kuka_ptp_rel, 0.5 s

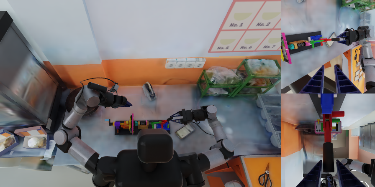R joints -29 -67 20 -73 -143 85 -8, 360 -215 201, 4 94 -35, -100 3 -3, 30. L joints -78 74 -25 -99 122 84 39, 373 88 418, 16 -71 -69, -13 -71 70, 21. Camera -100 49 1320, 53 -3 -85, -5 -100 1

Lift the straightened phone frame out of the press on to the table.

R: PTP_REL {A1 -1.21, A2 -1.25, A3 -0.83, A4 6.04, A5 -0.82, A6 5.87, A7 -1.62}
L: PTP_REL {A1 -6.14, A2 -4.13, A3 -10.63, A4 -5.80, A5 -9.32, A6 5.36, A7 -11.13}
L: GRIP(21.6)
